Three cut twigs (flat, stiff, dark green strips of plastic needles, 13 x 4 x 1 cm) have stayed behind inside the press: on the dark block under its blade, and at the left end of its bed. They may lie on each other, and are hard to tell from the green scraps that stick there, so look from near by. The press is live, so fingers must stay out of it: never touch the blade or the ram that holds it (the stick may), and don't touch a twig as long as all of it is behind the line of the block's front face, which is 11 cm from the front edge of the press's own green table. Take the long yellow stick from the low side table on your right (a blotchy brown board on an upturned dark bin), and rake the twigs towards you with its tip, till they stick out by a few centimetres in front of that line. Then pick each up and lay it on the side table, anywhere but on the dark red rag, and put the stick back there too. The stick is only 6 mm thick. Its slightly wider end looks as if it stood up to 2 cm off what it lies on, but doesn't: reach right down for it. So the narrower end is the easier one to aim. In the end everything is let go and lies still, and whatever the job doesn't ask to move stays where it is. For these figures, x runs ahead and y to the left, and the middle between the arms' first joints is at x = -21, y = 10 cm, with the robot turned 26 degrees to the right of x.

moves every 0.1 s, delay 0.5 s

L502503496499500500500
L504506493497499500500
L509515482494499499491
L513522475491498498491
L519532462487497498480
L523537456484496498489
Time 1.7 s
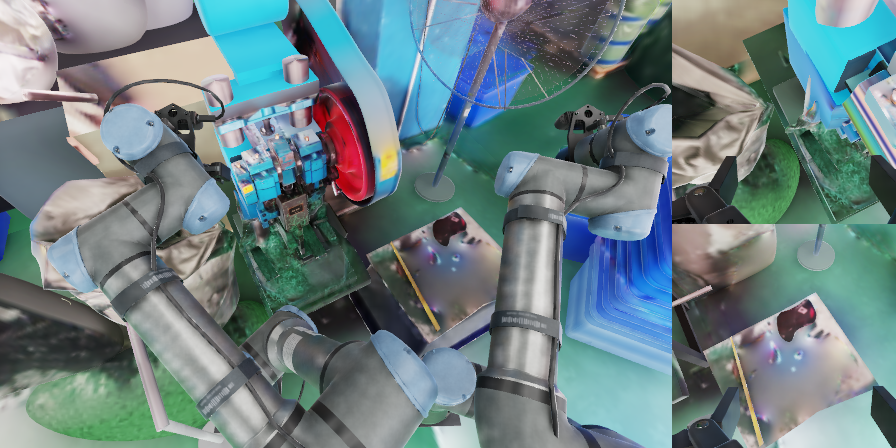C556 R615657391500587549600500501088 L424655386494587549600504504088

L528543451482496498477
L530544453483497497488
L535545459485497497477
L538544466487497498488
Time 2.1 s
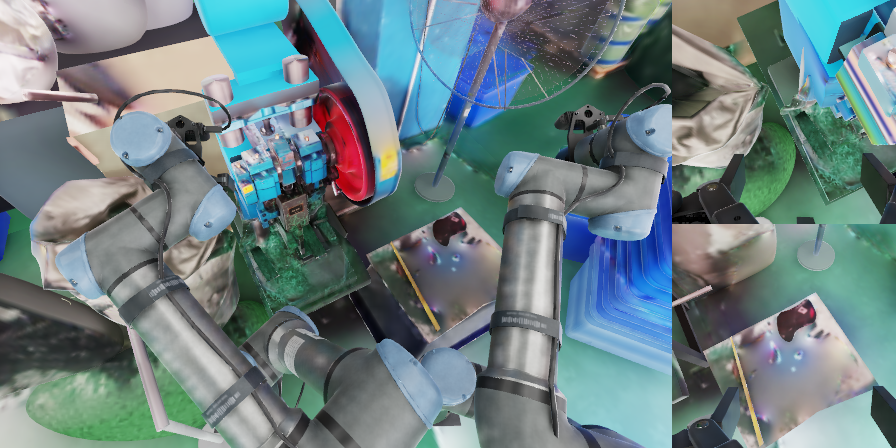C556 R615657391500587549600500501088 L428661379495591541600503505079

L544545476490498499489
L547545482493499499500
L553546492497500499500
L557546499
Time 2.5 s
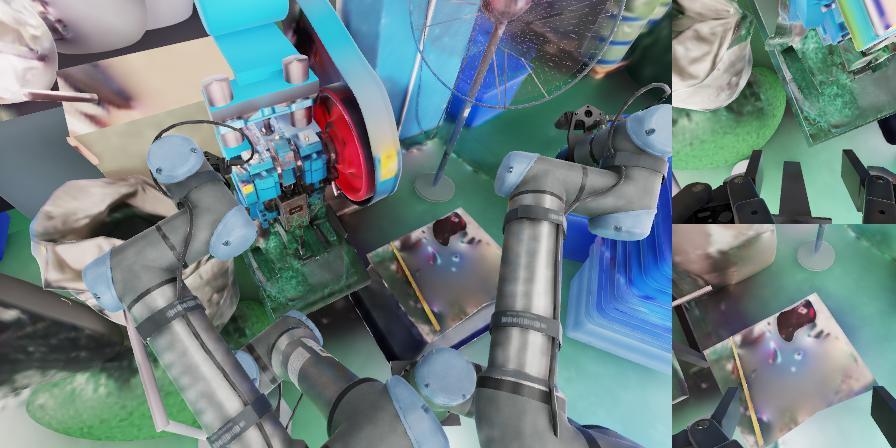C556 R615657391500587549600500501088 L439676362497598521600501509056

L561547505
L562547507
L562547508500501500500
L562547509
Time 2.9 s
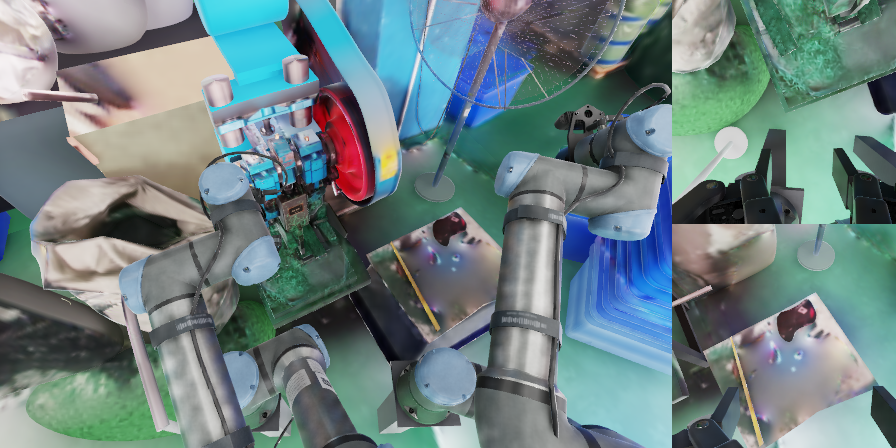C556 R615657391500587549600500501088 L455693354499600509599500512044

L563546509
L564545509501500501500
L564543510501499501500
L564543510501498500500
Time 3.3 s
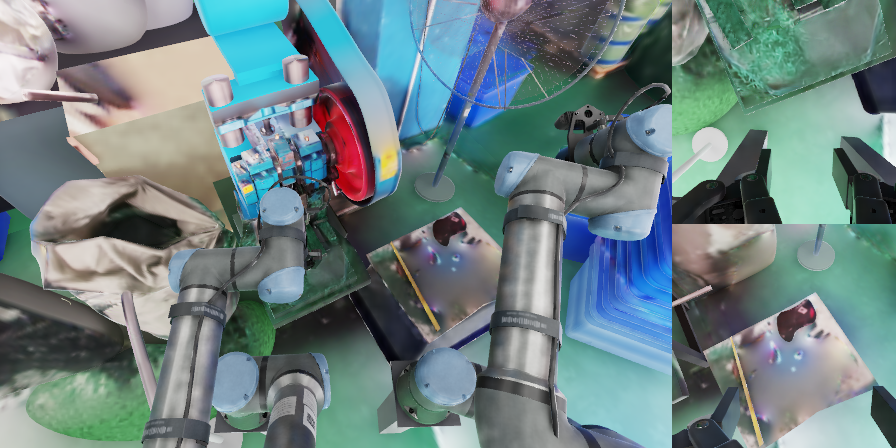C556 R615657391500587549600500501088 L477710356499600509599500511044

L565541512501497500500
L566540512501497500500
L568538514501496501500
L568537514501495500500
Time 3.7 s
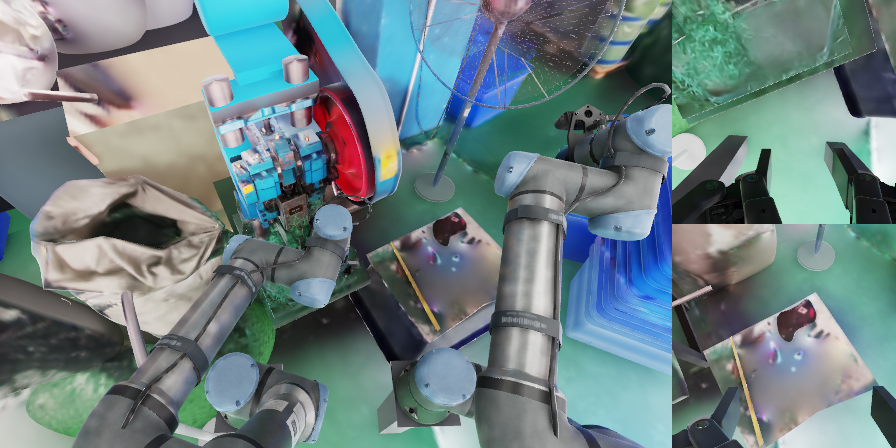C556 R615657391500587549600500501088 L500726360499600510599500511044

L569536514501494500500
L568535514501493500500
L569534515501493500500
L569534516501493500500
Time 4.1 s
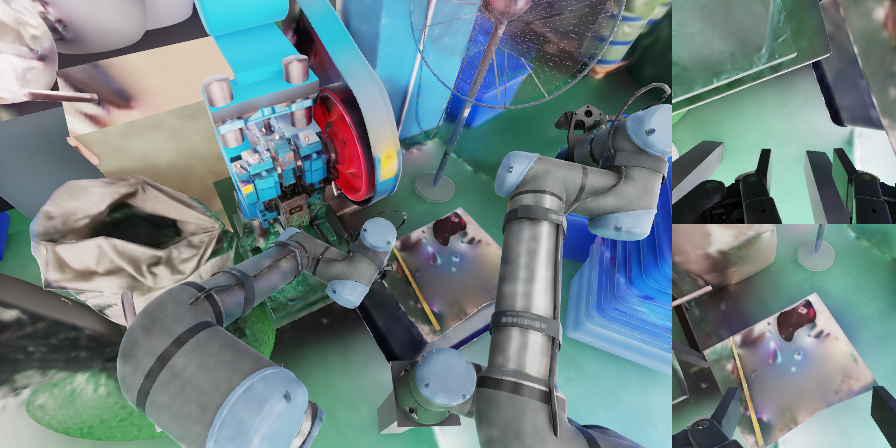C556 R615657391500587549600500501088 L524741364498599511599500514044

L567533515501493500500
L564532514501493501500
L552526511501494501500
L543522509500496500500
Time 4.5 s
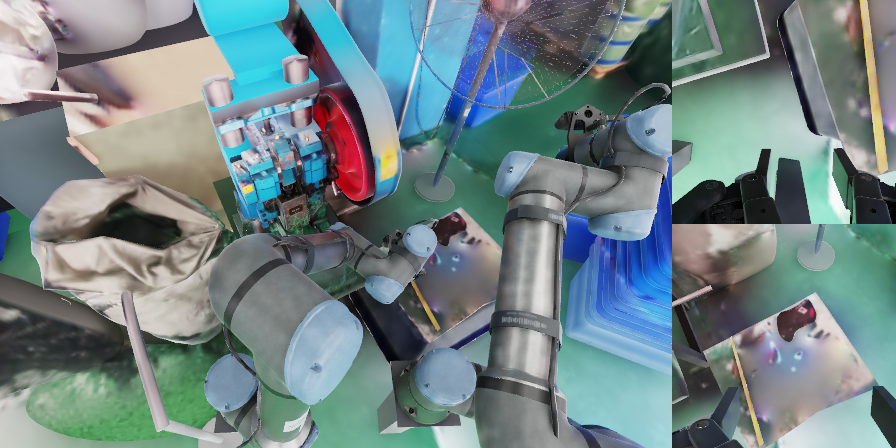C556 R615657391500587549600500501088 L549754370497599512598500522044

L528515506500497500500
L519511504
L508505502
L503502501
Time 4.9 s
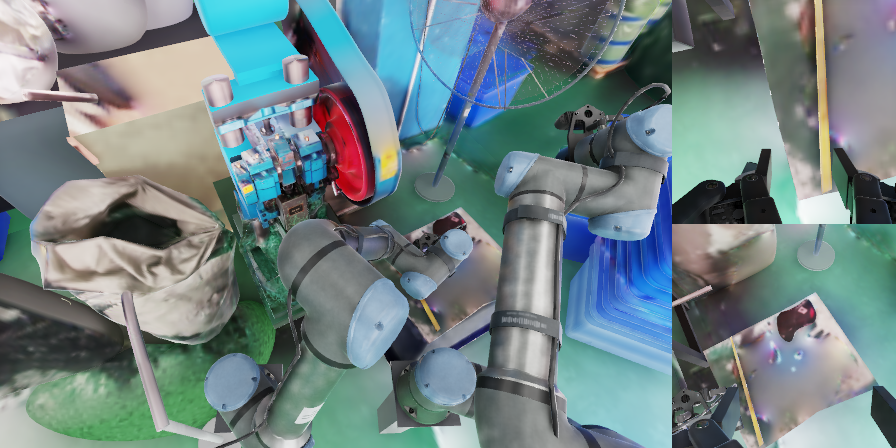C556 R615657391500587549600500501088 L573766376496599513595500530044

hold
hold
hold
L501505498
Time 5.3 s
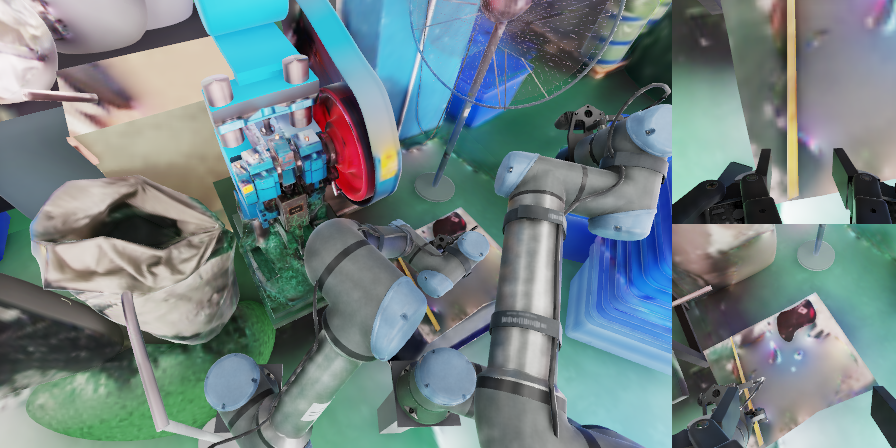C556 R615657391500587549600500501088 L583771378495599513594500533044

L501509495
L503521489
L503530485
L506545478
L506552474
L507560469
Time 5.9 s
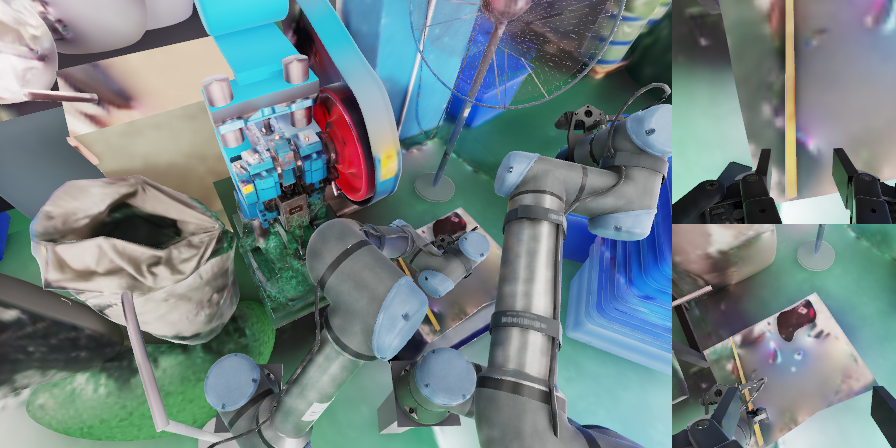C556 R615657391500587549600500501088 L583772378495599513594500533044

L507561469
L505553477500500500495
L503544486500500500495
L501531496
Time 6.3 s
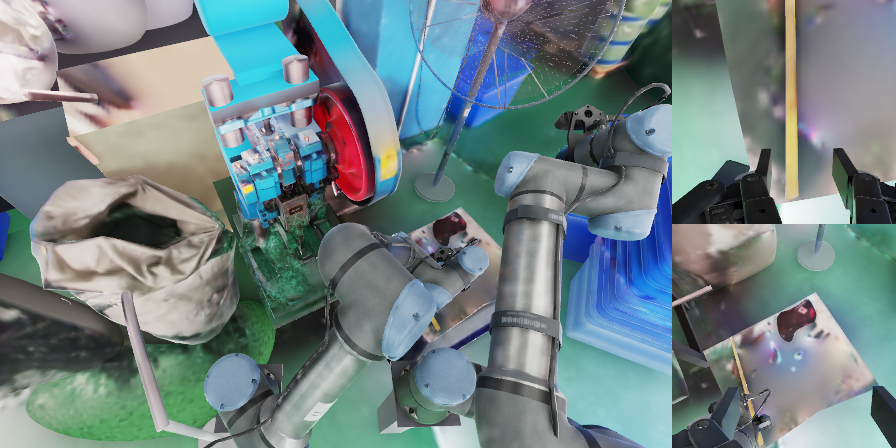C556 R615657391500587549600500501088 L585783372495599513594500533044

L501527498
L500518500
L500513500
L500506500
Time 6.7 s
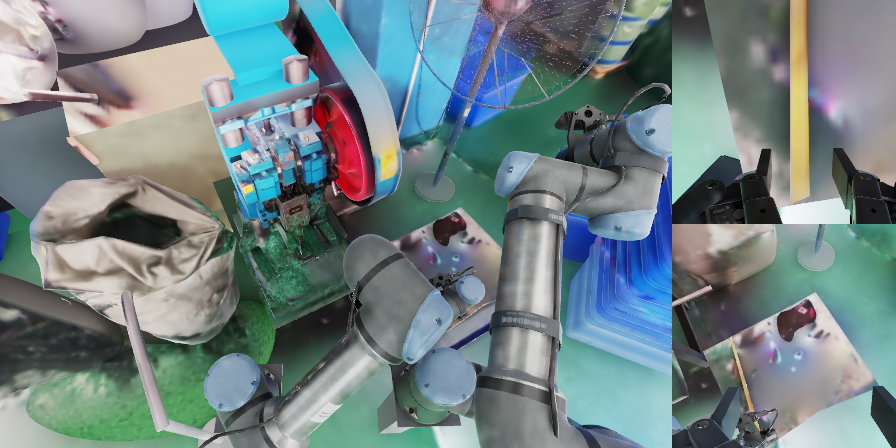C556 R615657391500587549600500501088 L587804362495599513594500533042

L500503501
L500500501500500500461
L500500501500500500461
L500500500500500500462
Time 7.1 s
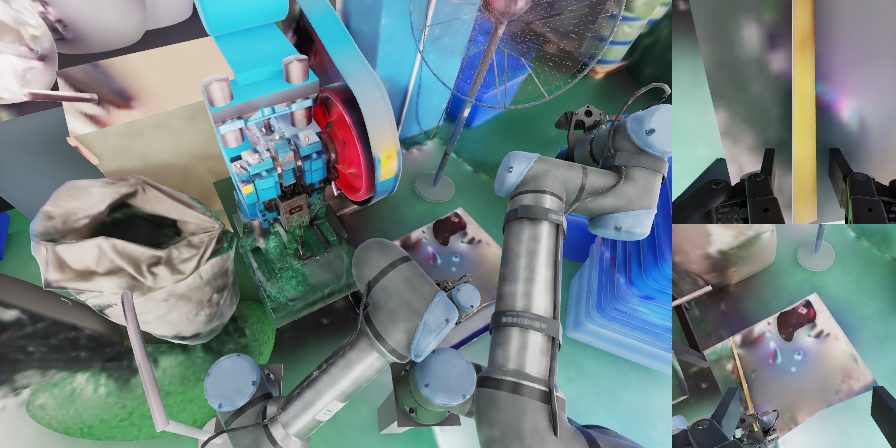C556 R615657391500587549600500501088 L588813361495599513594500533039

L500500500500500500479
L500500500500500500485
L500500500500500500485
L500495500500500500485
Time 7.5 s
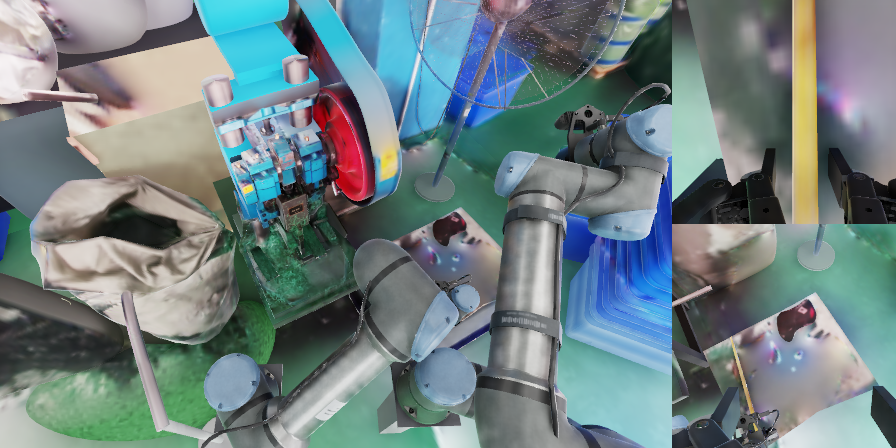C556 R615657391500587549600500501088 L588814361495599513594500533030

L500489500
L500473501
L500460501
L493444504500502500490
L486436506500504500490
L477428509500507500490
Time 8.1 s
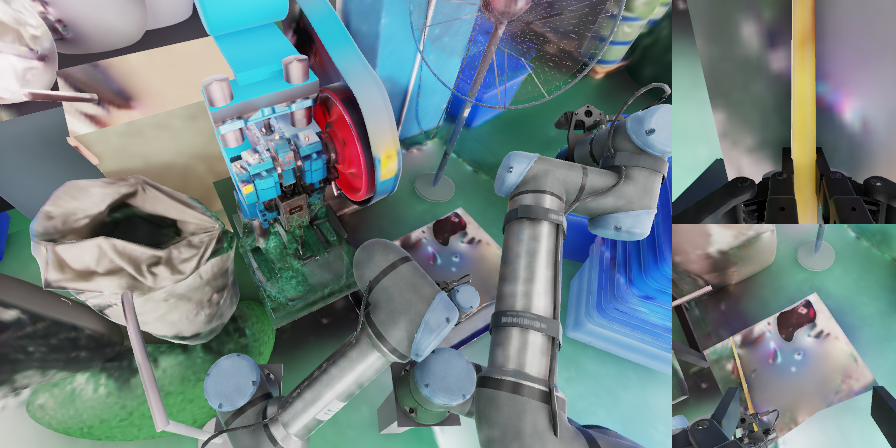C556 R615657391500587549600500501088 L587813361495599513594500533015

L473426510500508499490
L467429506500508499490
L464433501500507499490
L457442489500506500490
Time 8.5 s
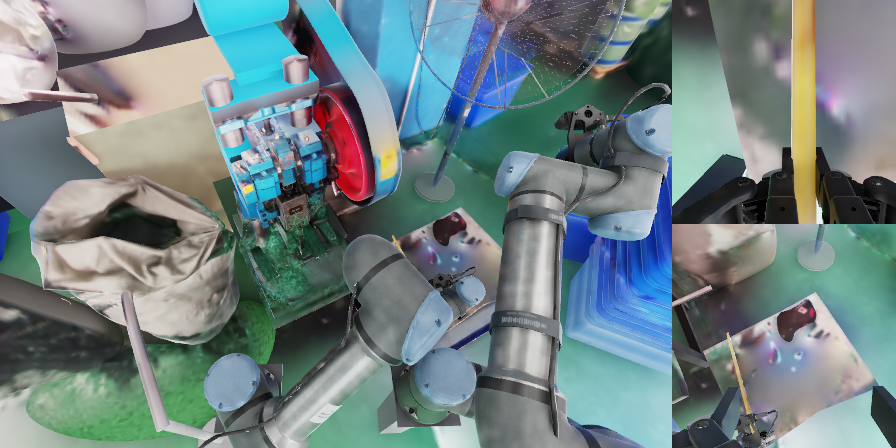C556 R615657391500587549600500501088 L586798362495599513595501532015

L452448483500506500490
L445457471499505500490
L442462466499504500490
L439466460499503500490
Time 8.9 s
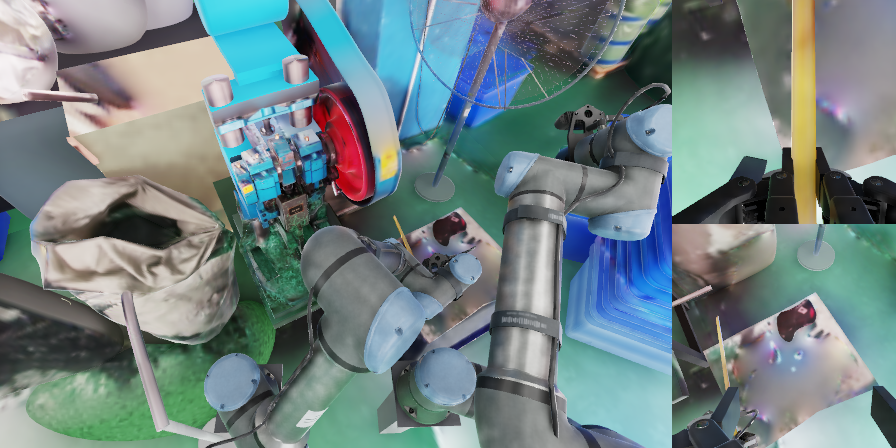C556 R615657391500587549600500501088 L576773365497599513597500523015

L438467460499503499490
L437467460499504499490
L438468460499504499490
L444473455497500500490
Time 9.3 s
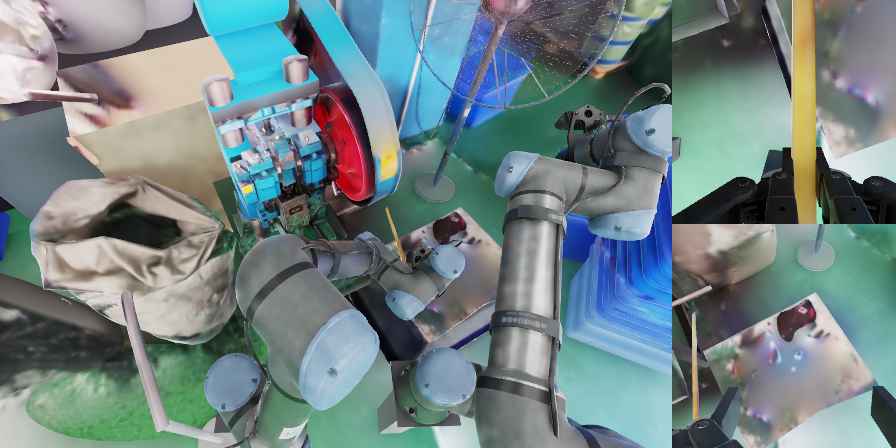C556 R615657391500587549600500501088 L558755357498599512599500516015

L449479450496496499490
L457487444492488498490
L462492443490484497490
L464488457486478496490
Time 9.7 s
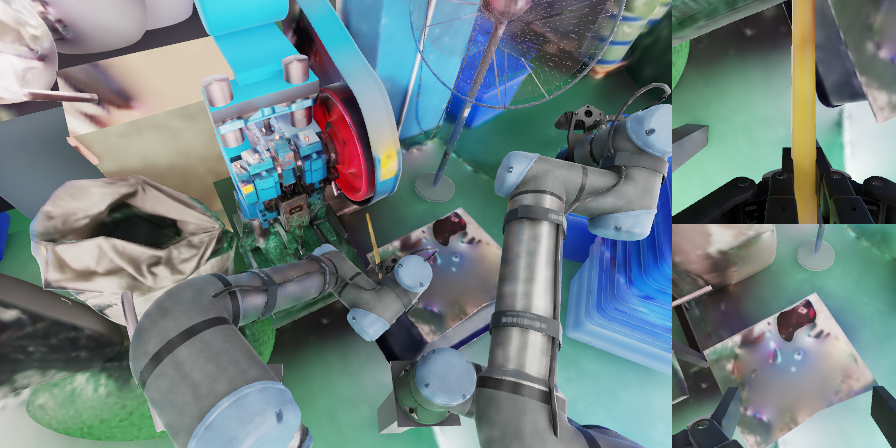C556 R615657391500587549600500501088 L535743342499599511599500512015

L461481472484477495490
L463478489485478494490
L468480494487482494490
L478486498492488496490
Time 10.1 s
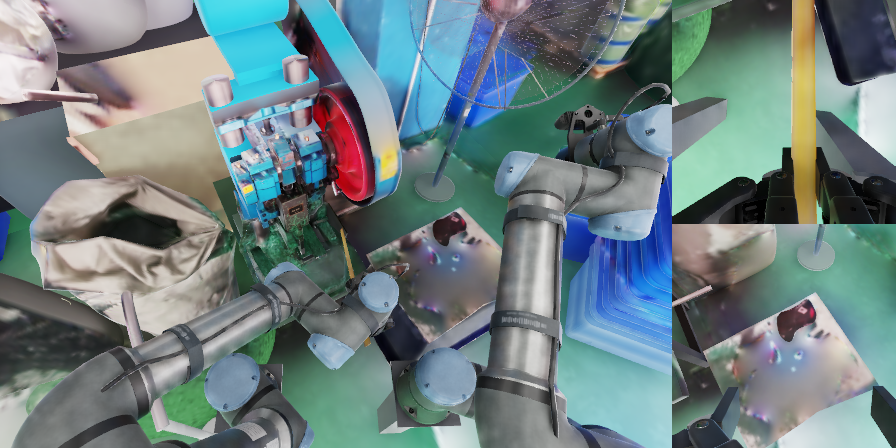C556 R615657391500587549600500501088 L517736323500600504598500519015

L486489499495492498490
L494495499498497499490
L498498500
hold
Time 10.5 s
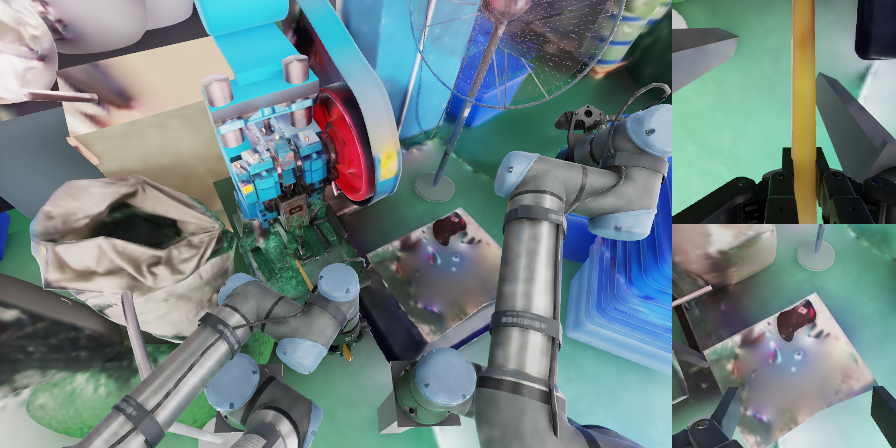C556 R615657391500587549600500501088 L504730313507599486589500545015

hold
hold
L497500504
L494500509
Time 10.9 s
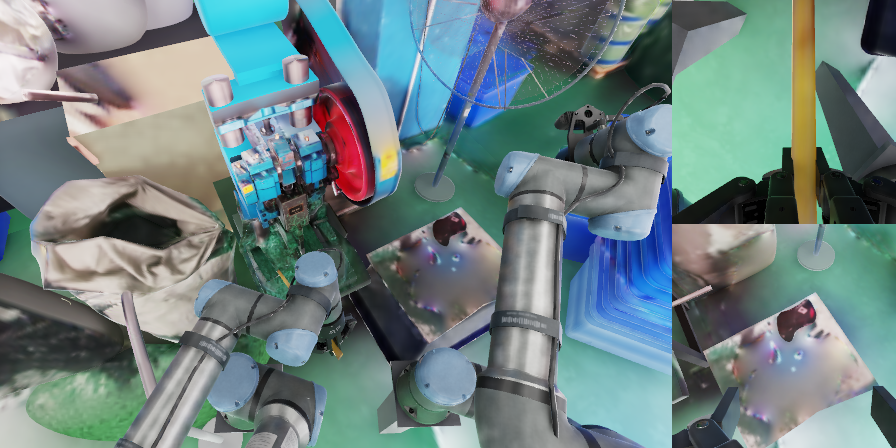C556 R615657391500587549600500501088 L499726312512597481584500554015

L486499523498498499490
L481498533497497498490
L471498545496497497490
L466500550496498497490
L459503547496501498490
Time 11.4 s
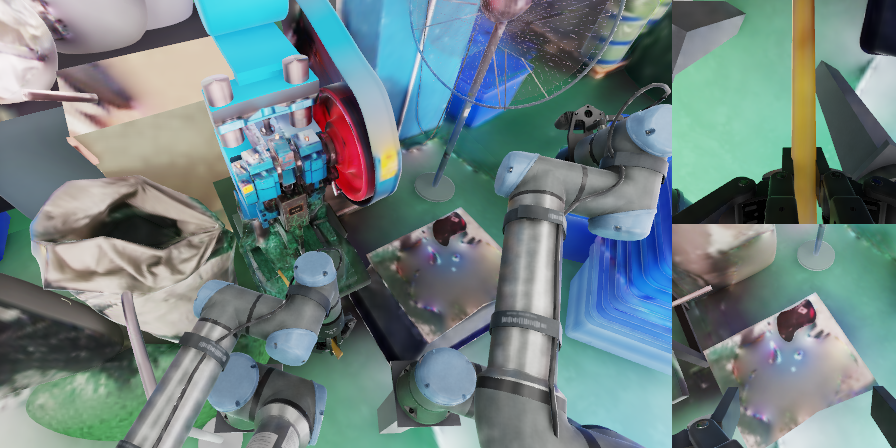C556 R615657391500587549600500501088 L499726313512597481584500554015

L458506541497503499490
L456508534498505499490
L456508533498505499490
L463509527499505499490
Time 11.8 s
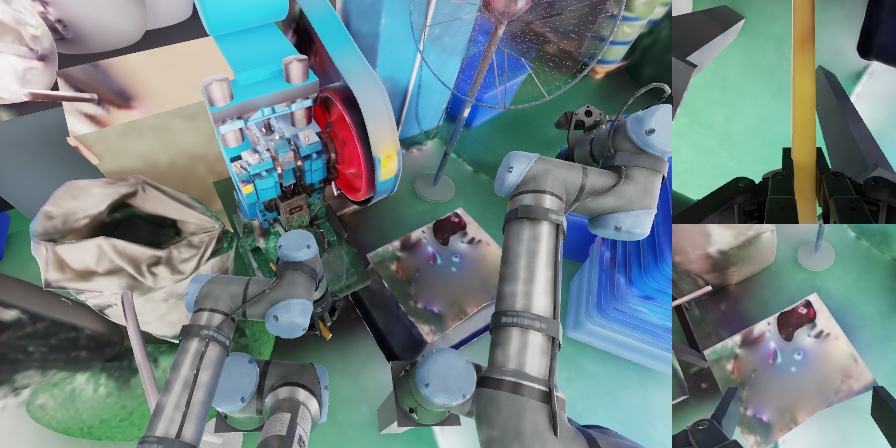C556 R615657391500587549600500501088 L491726325516596478583500556015

L471511521499504499490
L485512511
L494512504
L501506499
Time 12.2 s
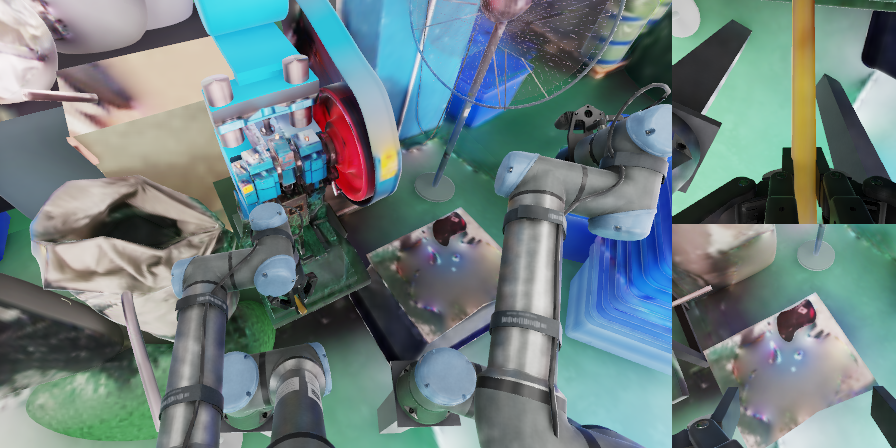C556 R615657391500587549600500501088 L475728340517595473585500553015

L502501497499500500490
L504494495497500499490
L505492494496500498490
L506490493496500498490
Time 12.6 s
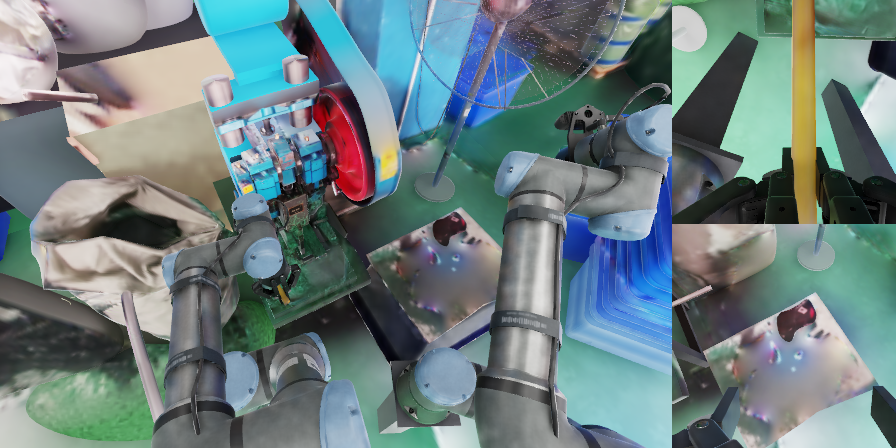C556 R615657391500587549600500501088 L466732346517594472587500549015

L506491493497500498490
L506490493497500498490
L506490493496500498490
L506490493496501498490
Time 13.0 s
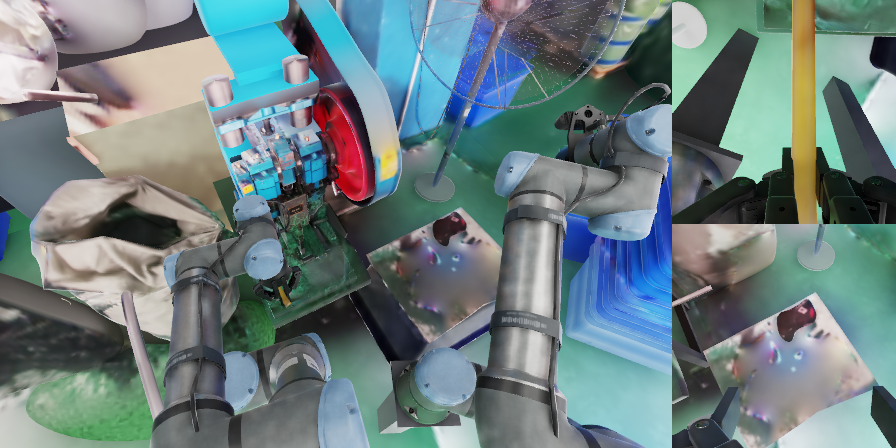C556 R615657391500587549600500501088 L467732345517594470587500549015

L506490493496500498490
L506491493496500498490
L506490493496500498490
L507490492
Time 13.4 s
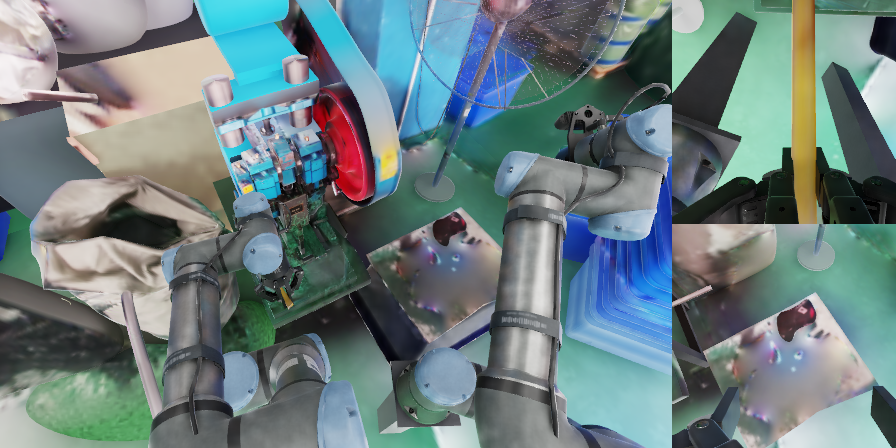C556 R615657391500587549600500501088 L469729343520592466587500549015

L507488491
L509486489502500501490
L510483488505500502490
L526491479507499504490
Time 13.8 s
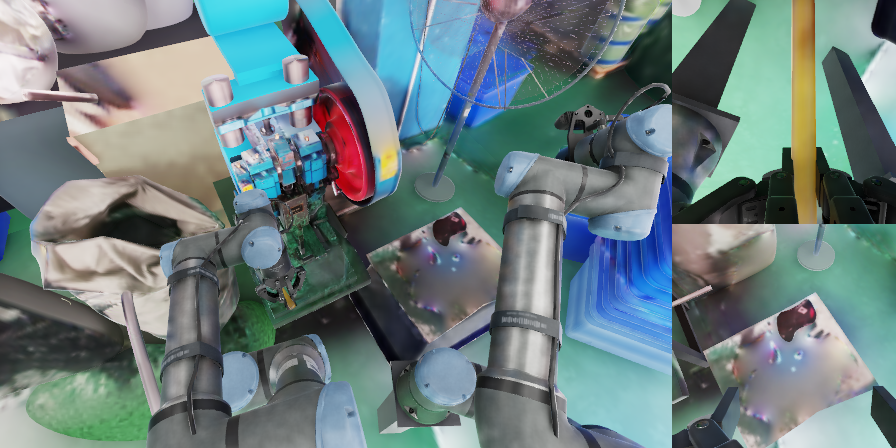C556 R615657391500587549600500501088 L471725340522589461587500549015

L540500470508498504490
L553510461508497505490
L555512459509496505490
L550511464508497504490
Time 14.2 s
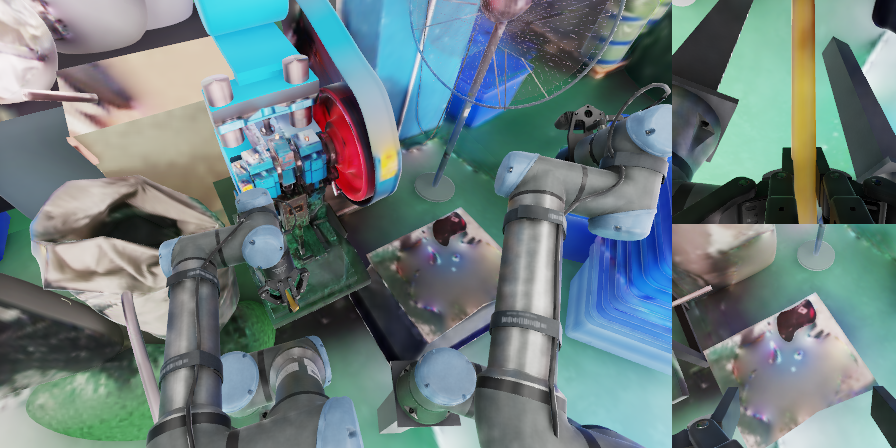C556 R615657391500587549600500501088 L474721337522589460587500549015

L542509470507497503490
L527506481504498502490
L518505486502499502490
L507502494
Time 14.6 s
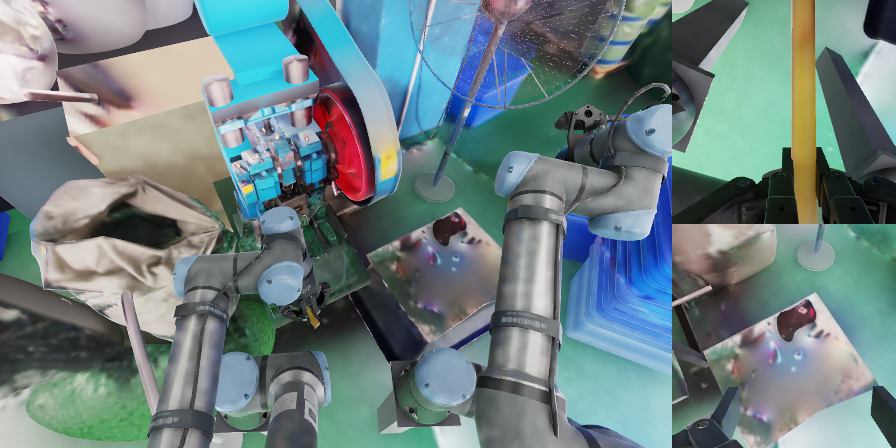C556 R615657391500587549600500501088 L489721326518594470586500551015

L503501497
hold
hold
L505501501
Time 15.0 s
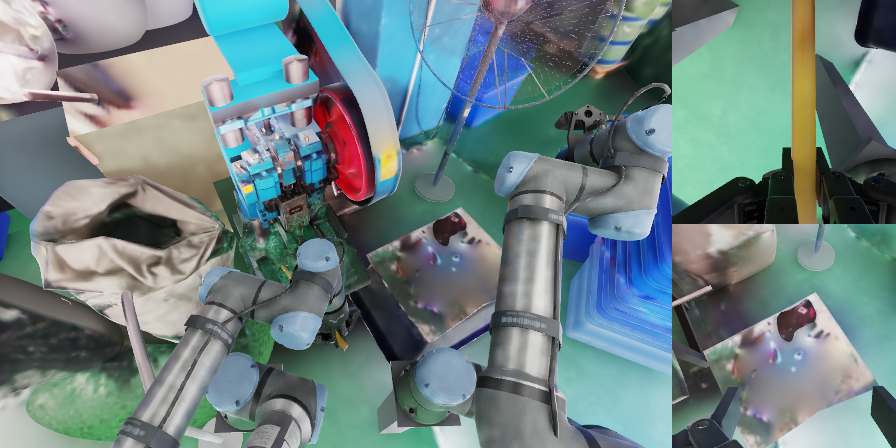C556 R615657391500587549600500501088 L503724316515596478584500554015

L510501503501502499490
L525502507502505498490
L535502511503507497490
L535504521502506497490
L527504531502505497490
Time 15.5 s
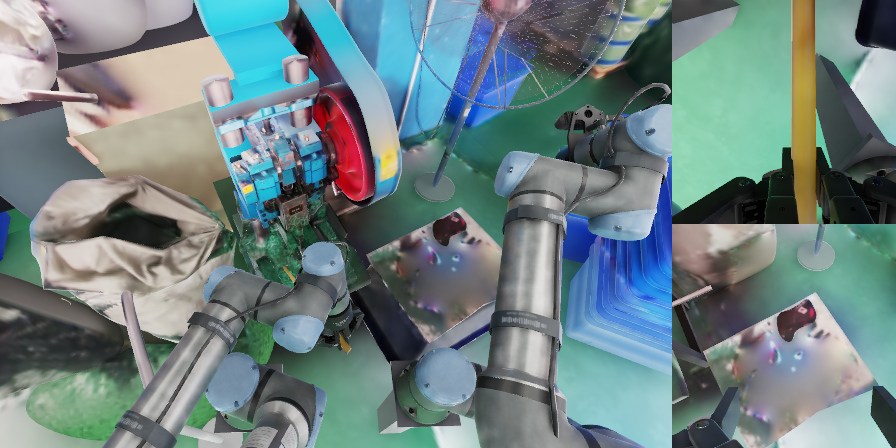C556 R615657391500587549600500501088 L504725315514597478584500554015

L508504545500501497490
L495504552500497497490
L484504557499494497490
L484503557500495498490
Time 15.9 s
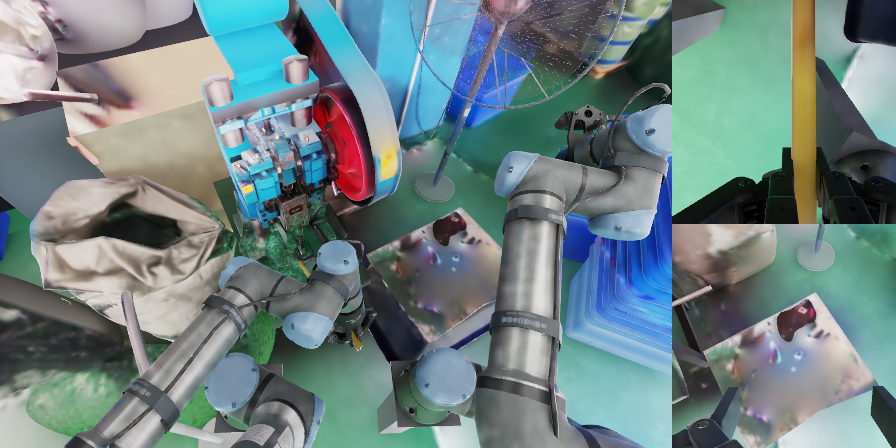C556 R615657391500587549600500501088 L513726318515597479587497549015

L484503557499495498490
L484503557500495497490
L485504550499496497490
L486503544500497498490
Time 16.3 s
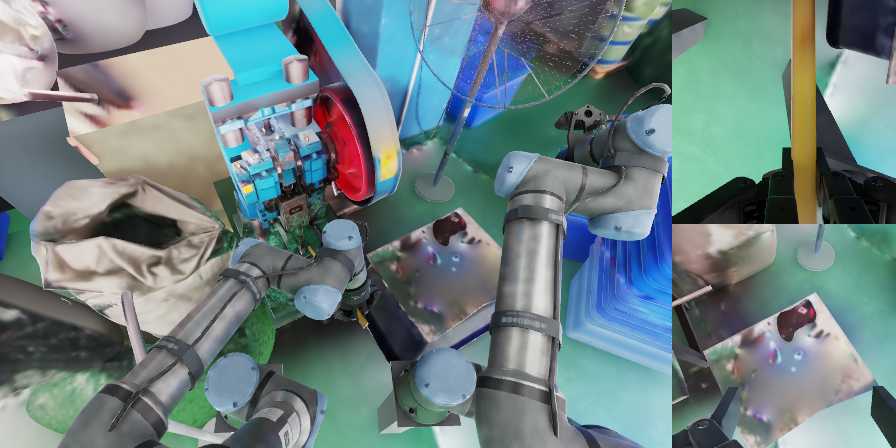C556 R615657391500587549600500501088 L515727334519596480587493549015

L490504531
L492504523500498500490
L496508512
L497511507
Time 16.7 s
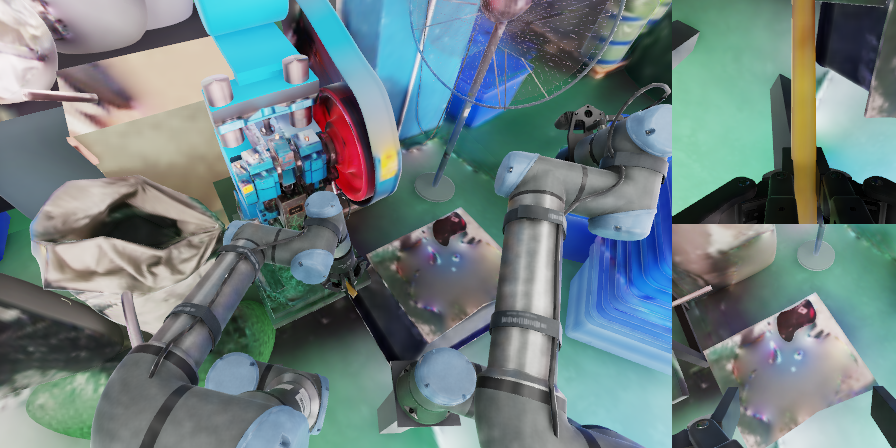C556 R615657391500587549600500501088 L509729354523595481584491554015

L499509502
L500505500
L502497496498500499490
L504493493497500498490
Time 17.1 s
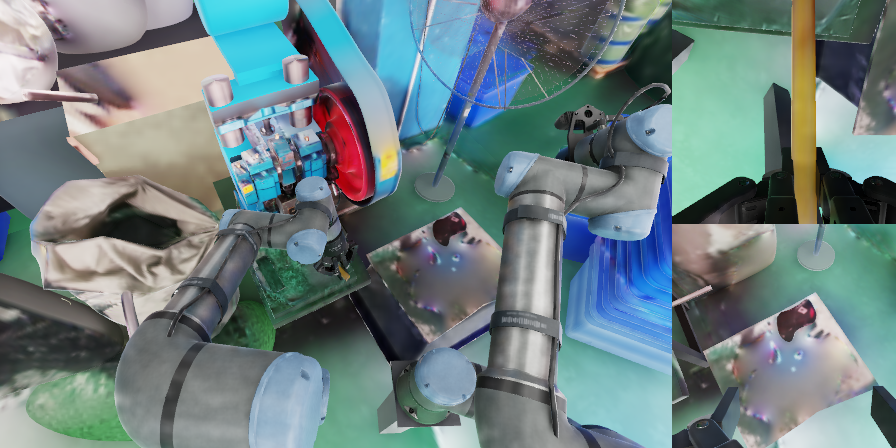C556 R615657391500587549600500501088 L505730365524595481582491556015

L505489490496500497490
L505489491497500497490
L504489491497500498490
L504489492497500498490
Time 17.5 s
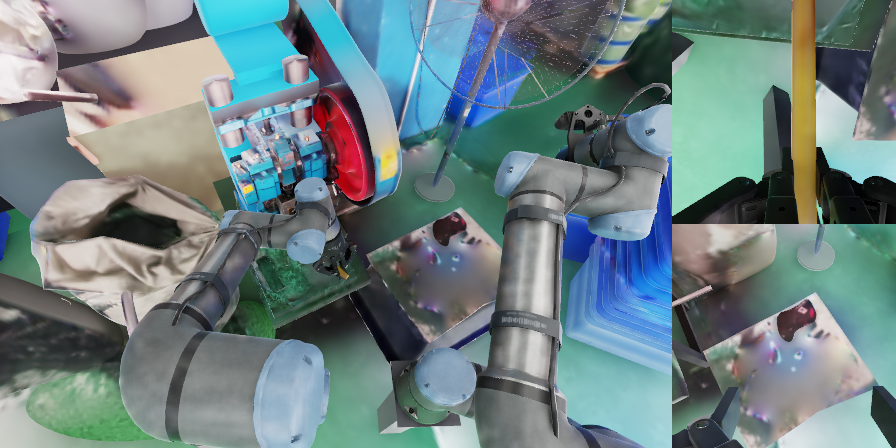C556 R615657391500587549600500501088 L505733366524595481582491557015

L503489494
L502489497
L499495504501500501490
L496501509502500501490
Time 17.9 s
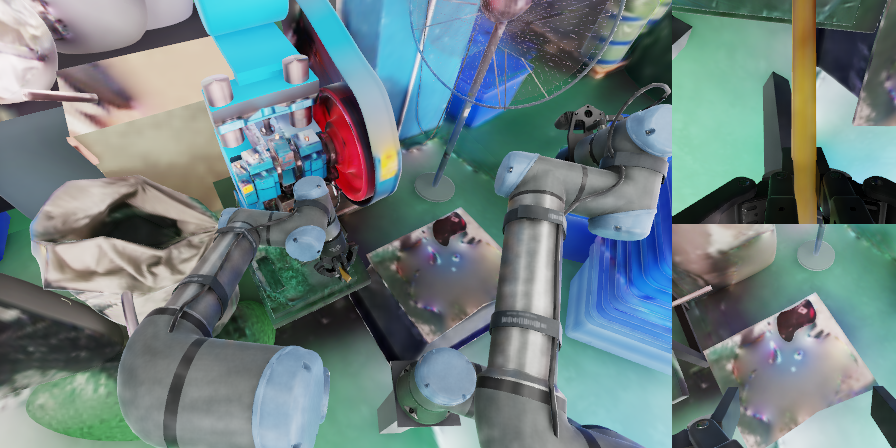C556 R615657391500587549600500501088 L506730363527593476581491557015

L496509510
L497512507502500500490
L499512503
L499510501
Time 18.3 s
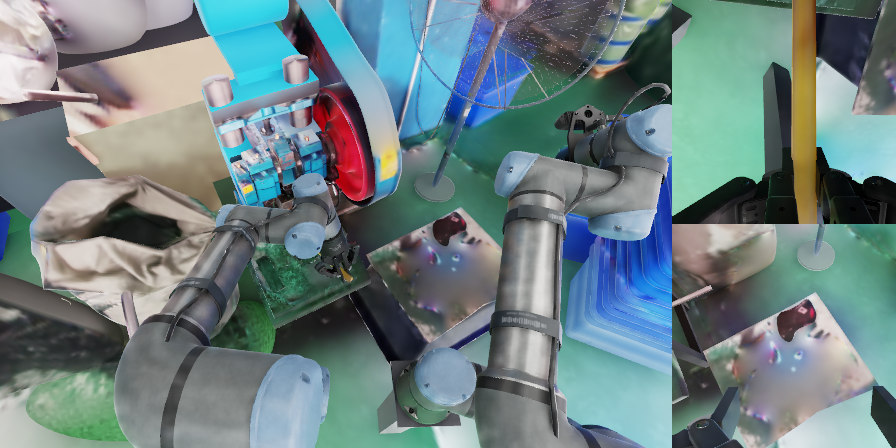C556 R615657391500587549600500501088 L507726361529592474581491557015

L501503498499500500490
L502498495498500499490
L504492492497500498490
L504490492497500498490
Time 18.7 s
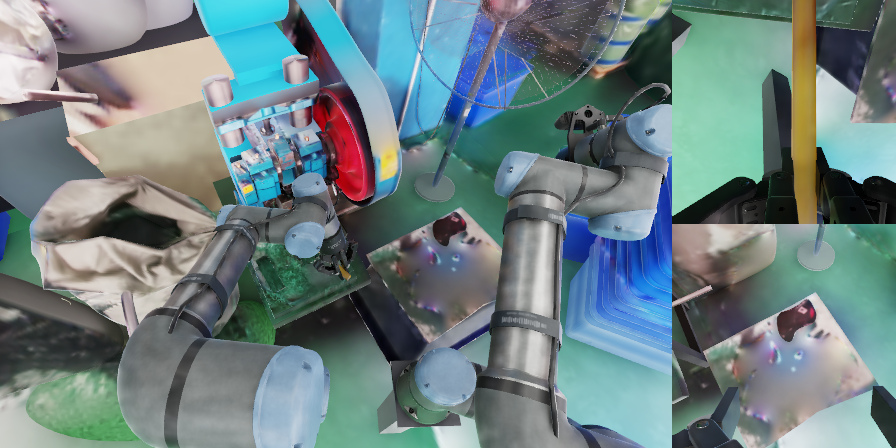C556 R615657391500587549600500501088 L506729364528593476581490557015

L504489492496500498490
L504489492496500498490
L505490491497501498490
L504490491
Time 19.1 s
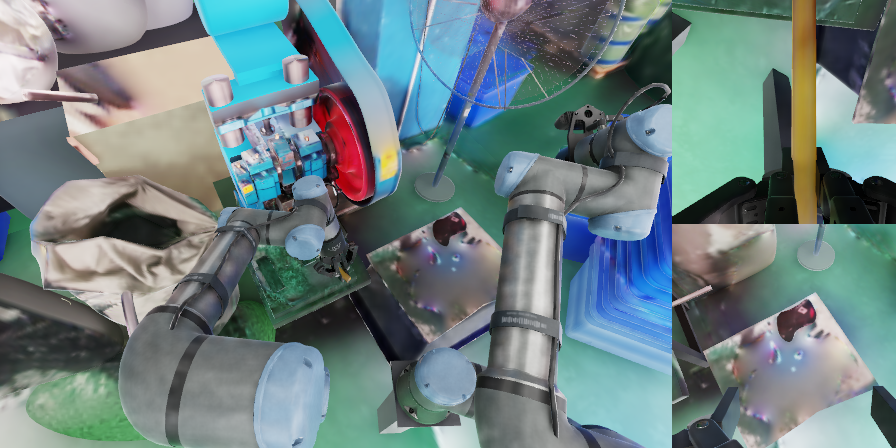C556 R615657391500587549600500501088 L506730363528593475581491557015

L500493495502503501490
L496496500504505502490
L484504512504510502490
L475509521503513501490
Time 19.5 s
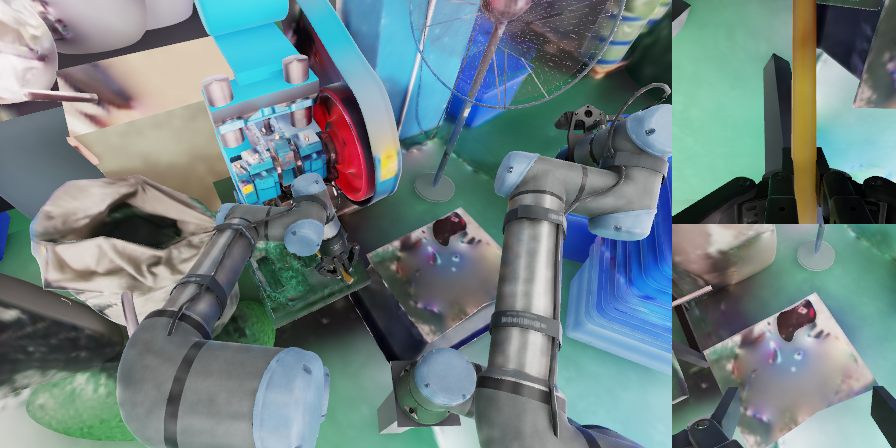C556 R615657391500587549600500501088 L508726360531590470581491558015

L479514518501509500490
L491515508501504500490
L500510500
L501504499
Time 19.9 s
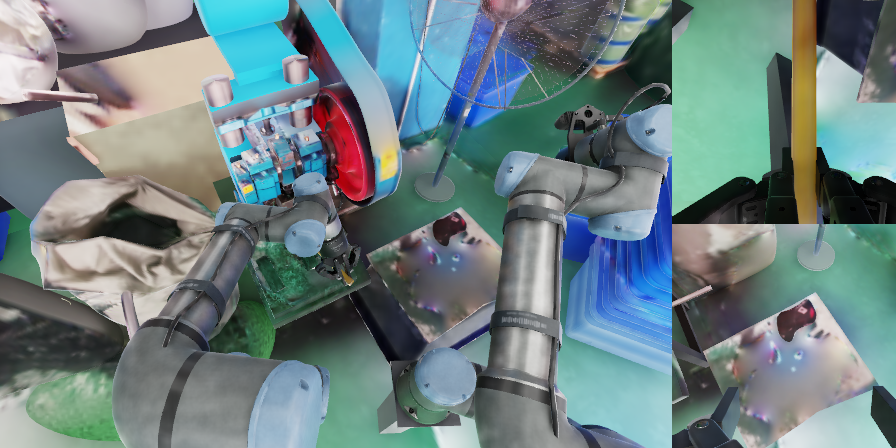C556 R615657391500587549600500501088 L507725358528591471584491554015

L502497496498500499490
L504493494496500499490
L505490492496500498490
L506490492496500498490
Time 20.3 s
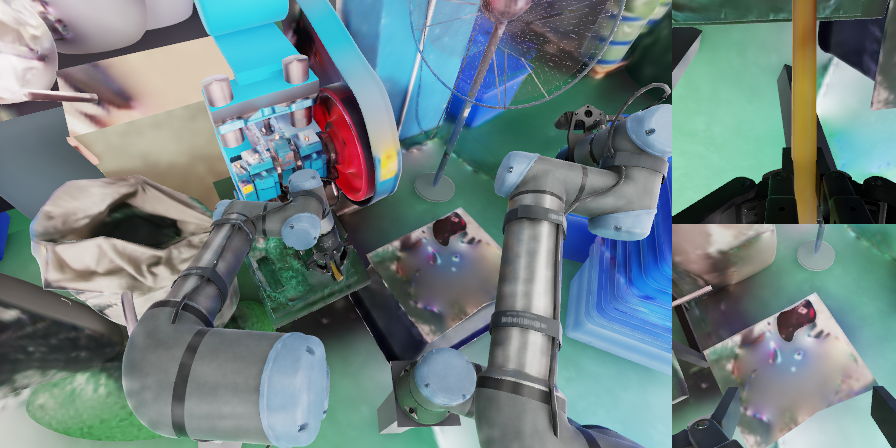C556 R615657391500587549600500501088 L501729363525592470589490545015

L505491492496500498490
L505490493496500498490
L505491492496500498490
L506491492497500498490
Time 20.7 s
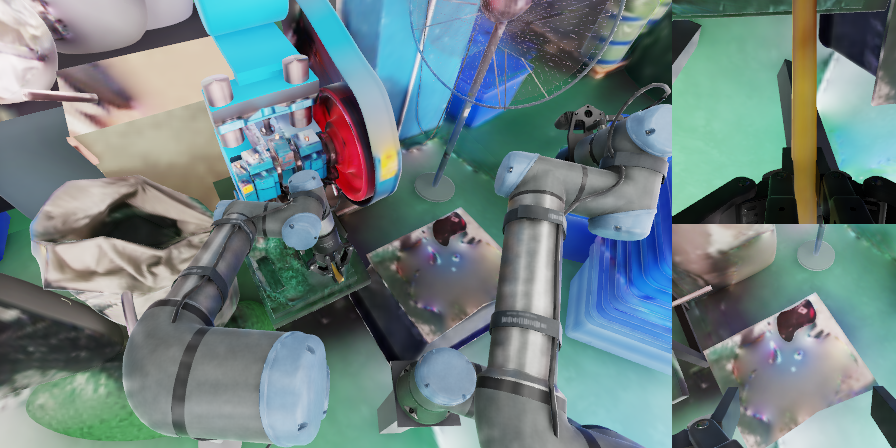C556 R615657391500587549600500501088 L502728361526591468589491545015

L505490492497500499490
L505489492497500499490
L505489492496500498490
L506490493496500498490
